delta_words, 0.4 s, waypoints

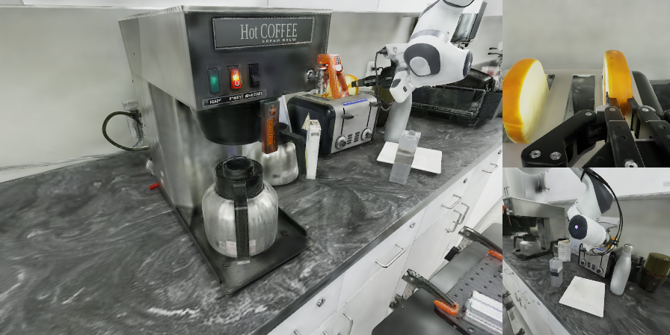R 398 191 998, -53 28 80, 84 3 55, 12. Camera 418, -1 48 88, 100 3 0

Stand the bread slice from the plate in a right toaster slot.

R right 1 down 10 away 8 tipaway 0 close 12
